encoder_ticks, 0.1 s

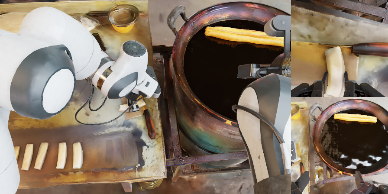R joints -6 -64 -5 -160 0 125 -9, 349 -302 444, 49 0 -87, -1 -100 0, 90. L joints -14 28 -10 -131 19 154 30, 454 45 22, -5 7 -100, -94 -34 2, 33. Camera -3 -42 970, 47 3 -88, 6 -100 0
1984,1314,1992,222,2050,3467,1946,90,1893,2366,1937,554,2261,3795,2392,33

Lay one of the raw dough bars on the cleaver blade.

1984,1314,1992,222,2050,3467,1946,90,1895,2379,1945,573,2284,3787,2403,33
